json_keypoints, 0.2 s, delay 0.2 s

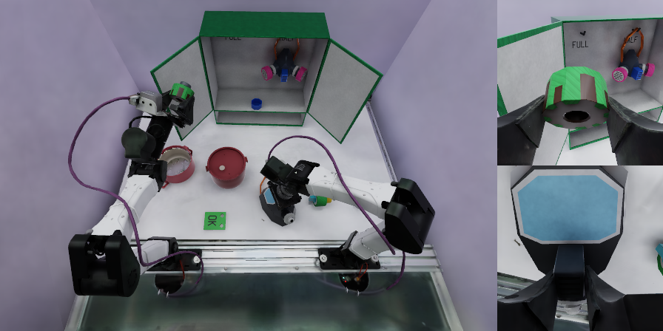R 172 -86 69, 21 8 -97, 36 -93 0, 26. L 397 232 372, 86 -35 37, -37 -93 0, 62. Camera -107 37 850, 49 0 -87, -1 -100 0
{"right": {"points": [146.7, -95.0, 186.2, 163.8, -64.2, 69.2, 180.3, -107.2, 69.4]}, "left": {"points": [293.5, 273.7, 328.5, 381.7, 193.8, 372.3, 412.4, 269.9, 372.5]}}

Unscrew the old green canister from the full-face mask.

{"right": {"points": [147.5, -93.3, 181.1, 158.9, -49.0, 64.0, 185.1, -119.2, 64.0]}, "left": {"points": [293.5, 273.7, 328.5, 389.3, 212.6, 372.3, 404.8, 251.1, 372.4]}}
